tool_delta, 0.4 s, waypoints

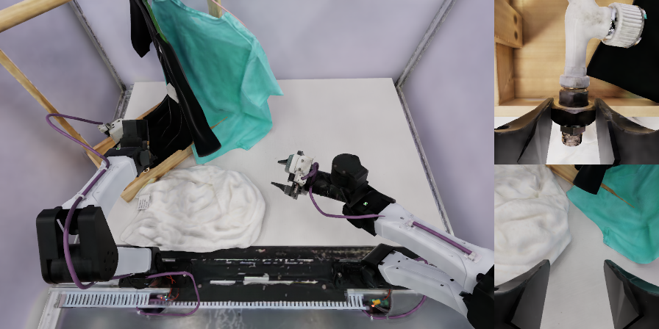R 62 657 342, -88 21 42, 33 -35 87, 56. L -365 748 434, -49 72 50, 72 0 70, 40. Camera 856, -3 87 49, 100 3 0

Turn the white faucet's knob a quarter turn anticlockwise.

R499500500500500500501 L504497504501502499460
